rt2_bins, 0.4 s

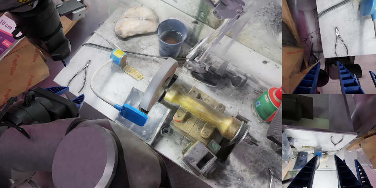R 372 96 83, 67 13 -73, -19 98 0, 39. L 417 186 86, -4 -3 -100, -2 -100 3, 40. Camera 249 -199 750, 30 22 -93, 59 -81 0

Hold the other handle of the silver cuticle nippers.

1 128 128 128 128 128 128 154 128 128 128 128 128 128 156
